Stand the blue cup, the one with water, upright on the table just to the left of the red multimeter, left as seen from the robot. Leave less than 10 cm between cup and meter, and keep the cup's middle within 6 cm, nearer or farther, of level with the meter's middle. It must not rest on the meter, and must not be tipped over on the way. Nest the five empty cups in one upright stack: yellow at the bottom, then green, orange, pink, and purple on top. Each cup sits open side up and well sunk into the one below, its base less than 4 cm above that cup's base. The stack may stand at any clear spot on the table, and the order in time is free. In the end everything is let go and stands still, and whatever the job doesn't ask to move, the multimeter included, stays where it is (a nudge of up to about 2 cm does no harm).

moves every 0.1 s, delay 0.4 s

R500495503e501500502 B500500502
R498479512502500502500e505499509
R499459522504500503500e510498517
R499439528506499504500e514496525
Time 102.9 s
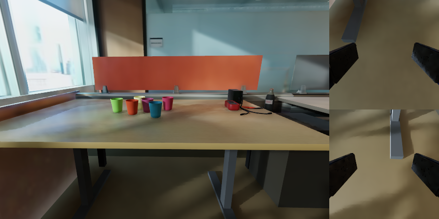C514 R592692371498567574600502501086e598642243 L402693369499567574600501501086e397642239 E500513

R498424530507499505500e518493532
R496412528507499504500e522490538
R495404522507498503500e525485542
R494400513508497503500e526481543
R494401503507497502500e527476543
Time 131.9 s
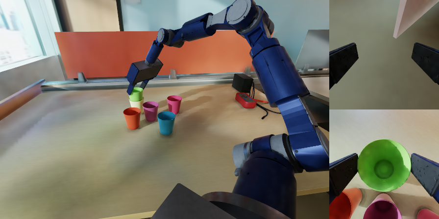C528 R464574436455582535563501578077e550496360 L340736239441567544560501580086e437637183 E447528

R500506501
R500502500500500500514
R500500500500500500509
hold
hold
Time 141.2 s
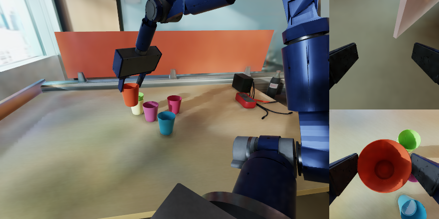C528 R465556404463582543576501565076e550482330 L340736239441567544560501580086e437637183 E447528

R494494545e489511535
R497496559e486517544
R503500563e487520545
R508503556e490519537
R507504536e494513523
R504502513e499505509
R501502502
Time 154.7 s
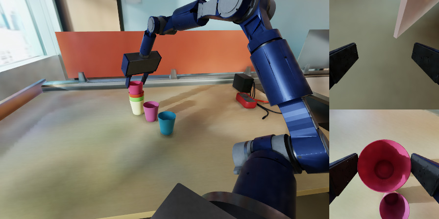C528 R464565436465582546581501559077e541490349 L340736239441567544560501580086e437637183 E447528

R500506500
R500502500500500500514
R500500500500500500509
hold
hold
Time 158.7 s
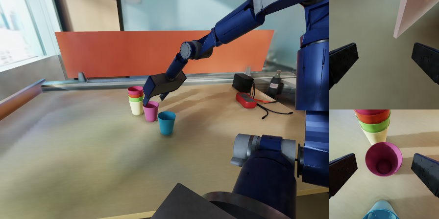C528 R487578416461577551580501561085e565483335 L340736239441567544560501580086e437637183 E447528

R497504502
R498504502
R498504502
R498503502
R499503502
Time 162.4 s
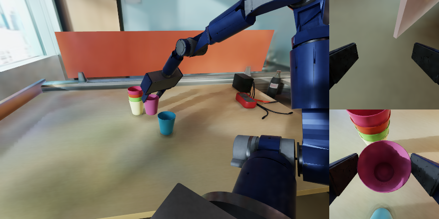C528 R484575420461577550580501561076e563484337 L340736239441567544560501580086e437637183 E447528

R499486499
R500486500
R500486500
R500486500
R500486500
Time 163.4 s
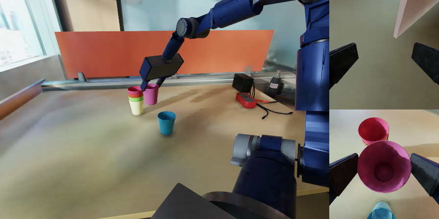C528 R484562420461577550580501561076e565483333 L340736239441567544560501580086e437637183 E447528

R500486500
R500486500
R500486500
R499486500
R499490500
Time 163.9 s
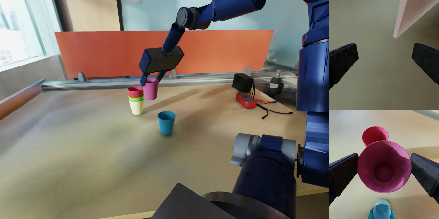C528 R484554420461577550580501561076e565482331 L340736239441567544560501580086e437637183 E447528

R500496499
hold
hold
hold
hold
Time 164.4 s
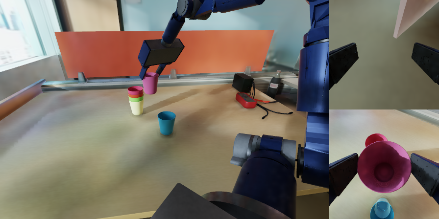C528 R484549420461577550579501561076e564482331 L340736239441567544560501580086e437637183 E447528

R496498504e495500503
R486495515500501500500e482501512
R475492526500502500500e469504521
R467493530e461508526
R463496528e460511527
R467499523e465512523
R479502514e478509515
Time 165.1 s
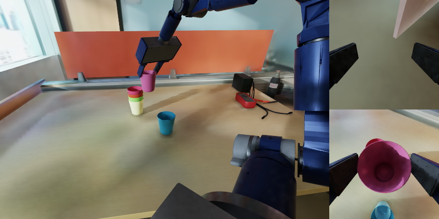C528 R479546427461577551580501560076e558483334 L340736239441567544560501580086e437637183 E447528

R492503505e491504506
hold
hold
hold
hold
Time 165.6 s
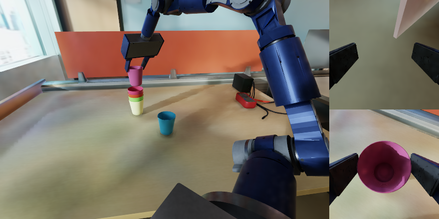C528 R465546436462577551580501559076e544487344 L340736239441567544560501580086e437637183 E447528

R500505500
R500511500
R500508500
R500508500
R500512500
R500514500
R500514500
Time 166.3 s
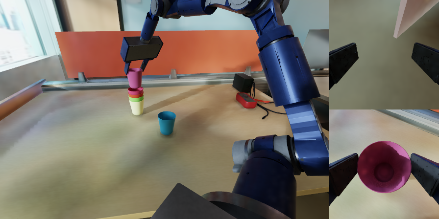C528 R465549436462577551580501560076e544487344 L340736239441567544560501580086e437637183 E447528

R500514500
R500513500
R500514500
R500514500
R500509500
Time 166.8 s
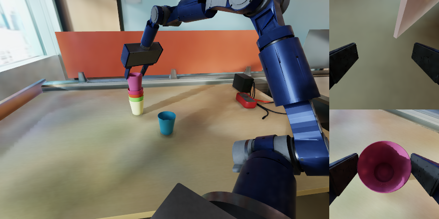C528 R464555436461577551580501560076e544487344 L340736239441567544560501580086e437637183 E447528

R500508500
R500510500
R500507500
R500506500
R501508500
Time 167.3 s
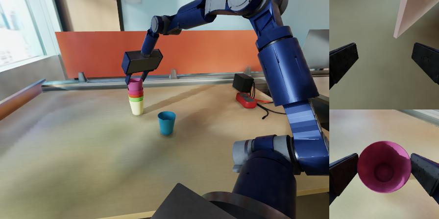C528 R464561436461577551580501560076e544488345 L340736239441567544560501580086e437637183 E447528

R501508500
R500503500500501500514
R500500500500501500510
hold
hold
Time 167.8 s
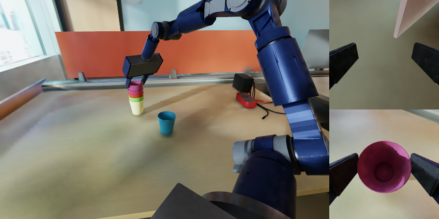C528 R464565436461577551580501560076e544488346 L340736239441567544560501580086e437637183 E447528

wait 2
R502495497
R504490494
R505489493
R505489493
R504489493
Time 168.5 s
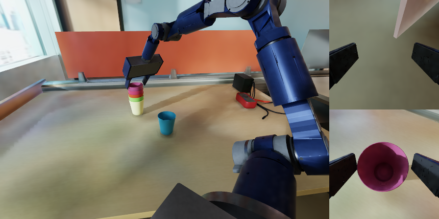C528 R465565436462577551581501559085e544488345 L340736239441567544560501580086e437637183 E447528

R502493497
R501498500
hold
hold
R500501495499501500500e499499497
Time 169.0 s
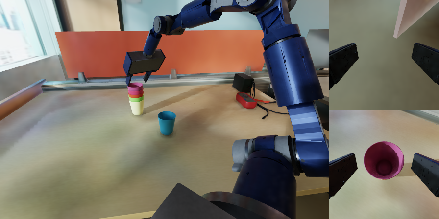C528 R467559432462577551581501559085e546486342 L340736239441567544560501580086e437637183 E447528

R502505481497503499500e496495487
R506511465494507498500e492492474
R513516453492512497500e488490462
R522518447493516496500e487490452
R533519446494520496500e488492445
R542519449495524496500e489497443
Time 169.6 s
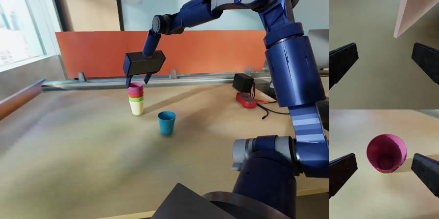C528 R469563424466580549584503554085e545484335 L340736239441567544560501580086e437637183 E447528

R547516454497526497500e490501444
R548513460499525498500e491505446
R544510468500523499500e493507454
R535506477501518500500e495507467
R521503487501511500500e497505480
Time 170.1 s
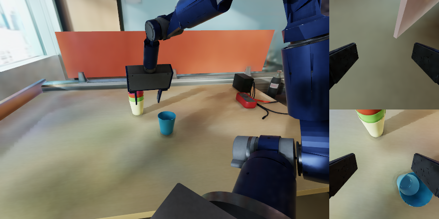C528 R488573397492587548599501515085e539482310 L340736239441567544560501580086e437637183 E447528

R507501496500504500500e498502494
hold
hold
hold
hold
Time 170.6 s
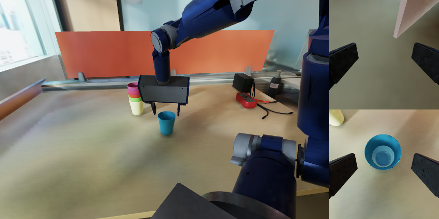C528 R503577386506587549599500487085e536484293 L340736239441567544560501580086e437637183 E447528

R500504502
R499508505
R499509505
R499506503
R500504503
R501505504
R501506505
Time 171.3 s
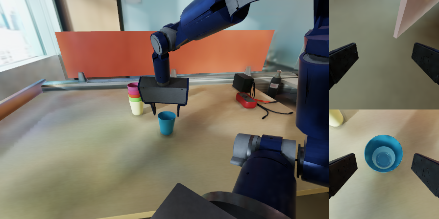C528 R503579388506587549599500487085e535484294 L340736239441567544560501580086e437637183 E447528

R500505504
R500504503
R500504503
R500504503
R501503503
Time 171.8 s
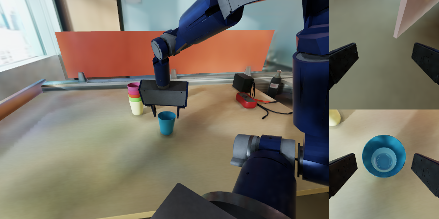C528 R503582390506587549599500487085e534484297 L340736239441567544560501580086e437637183 E447528

R501503503
R500503502
R500503502
R500503503
R501504503
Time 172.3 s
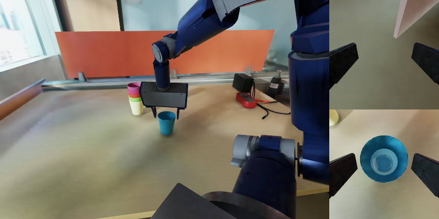C528 R503584391506587549599500487085e533484299 L340736239441567544560501580086e437637183 E447528

R501504502
R500503502
R500503503
R500502502
hold
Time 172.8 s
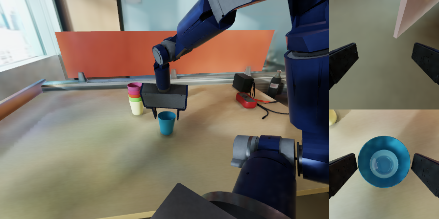C528 R503585393506587549599500487085e532484300 L340736239441567544560501580086e437637183 E447528

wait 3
R500500500500500500495
R500500500500500500495
R500500500500500500492
R500500500500500500492
R500500500500500500492
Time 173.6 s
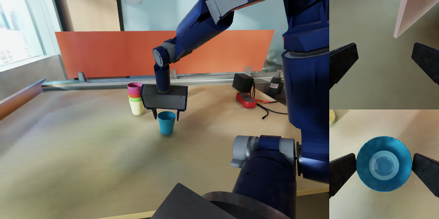C528 R503586393506587549599500487083e532484301 L340736239441567544560501580086e437637183 E447528

R500500500500500500495
R500500500500500500495
R500494500500500500506
R500488500
R500486500
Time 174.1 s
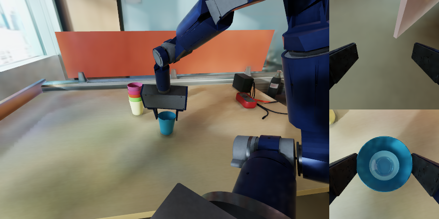C528 R503586393506587549599500487077e532484301 L340736239441567544560501580086e437637183 E447528

R500486500
R500486500
R500485501
R500485501
R500486500
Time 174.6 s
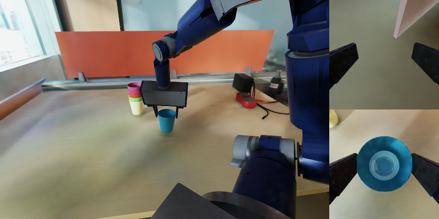C528 R503582393506587548599500487077e533483300 L340736239441567544560501580086e437637183 E447528

R500491500
R500496500
hold
hold
hold
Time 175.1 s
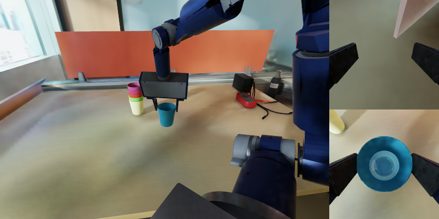C528 R503575393506587548599500487077e535483299 L340736239441567544560501580086e437637183 E447528

R501497505e502499502
R504489516501499502500e507496510
R510479532502499504500e517494520
R520471547502499505500e525492531
R533468558502499506500e532493540
R548470566502501505500e538497544
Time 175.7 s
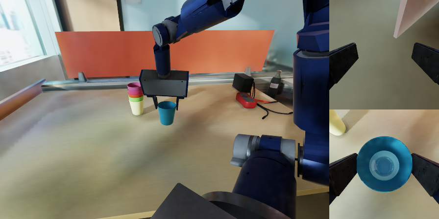C528 R504573396505587549599501488077e539482302 L340736239441567544560501580086e437637183 E447528

R564477570502502504500e543502549
R579488570502502503500e547508550
R591501566501503501500e549514550
R598514557500504498500e548520547
R598526547498504497500e546526544
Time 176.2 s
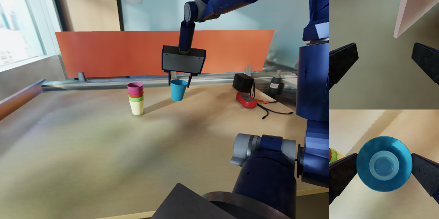C528 R525557429497585553599511489077e555482322 L340736239441567544560501580086e437637183 E447528

R593534536497503497500e542529538
R584539525496503496500e536529532
R568537515496502496500e528526524
R550531508497501497500e521521517
R528519503498501498500e512513509
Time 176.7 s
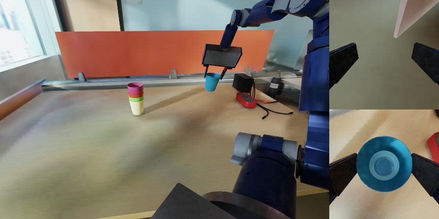C528 R575565458503585553599507484077e578491344 L340736239441567544560501580086e437637183 E447528

R510507501e504505504
hold
hold
hold
hold
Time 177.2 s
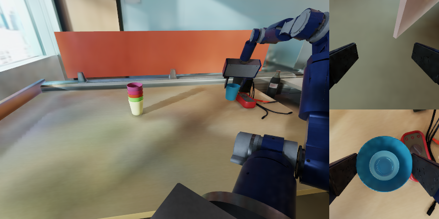C528 R598578462509587548598500482077e589501354 L340736239441567544560501580086e437637183 E447528

R500505500
R500511500
R500513500
R500512500
R500511500
R500510500
R500508500
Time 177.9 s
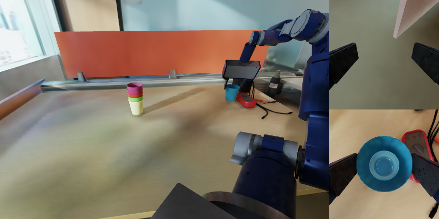C528 R598581463508587548598501482077e589501354 L340736239441567544560501580086e437637183 E447528

R501505500
R501504500
hold
R500501500
R500501500500500500514
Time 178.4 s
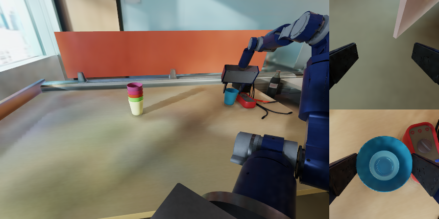C528 R598586463508587548598501482077e590502355 L340736239441567544560501580086e437637183 E447528

R500500500500500500509
hold
hold
hold
hold
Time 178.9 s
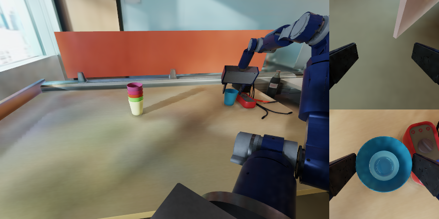C528 R598586463508587549598501482085e590502354 L340736239441567544560501580086e437637183 E447528

R499495497
R498490493
R498488492
R499488492
R499489492
R498489492
R498488492
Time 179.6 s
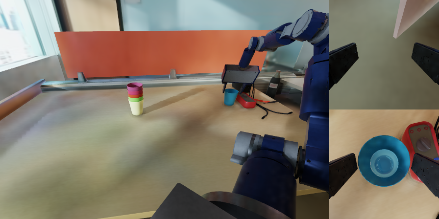C528 R597584461508587549598501482085e590501352 L340736239441567544560501580086e437637183 E447528

R499488492
R499492495
R499493494
R499490492
R498488492
